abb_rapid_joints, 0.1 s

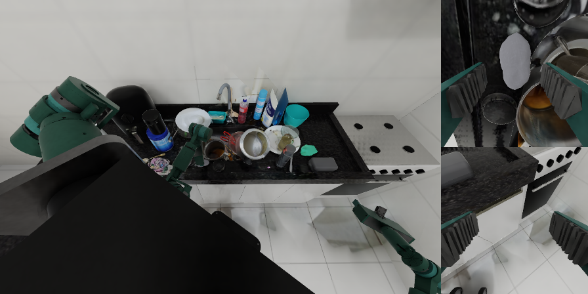R joints -102 79 115 -98 25 43 -12, 562 -455 99, 75 2 -66, 1 -100 -1, 80. L joints 66 115 -116 -91 31 102 -124, 334 390 60, 1 0 -100, 73 68 0, 59. Torso joints 186. Base. Head 34 56. Camera 50 45 846, 46 32 -83, 56 -83 -1
T_ROB_R: MoveAbsJ [-102.1,78.7,115.0,-97.9,25.4,43.4,-11.8], vmax, fine, tool0;
T_ROB_R: g_MoveTo 80.0;
T_ROB_L: MoveAbsJ [66.2,114.5,-116.0,-90.6,30.8,101.6,-124.3], vmax, fine, tool0;
T_ROB_L: g_MoveTo 58.9;
Set_torso [186.2];
Set_base [0.0,0.0,0.0];
Set_head [34.4,56.0];

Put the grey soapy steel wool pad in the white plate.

T_ROB_L: MoveAbsJ [67.7,113.4,-114.0,-89.9,28.7,101.1,-126.9], vmax, fine, tool0;
T_ROB_L: g_MoveTo 57.6;
Set_head [34.2,56.0];
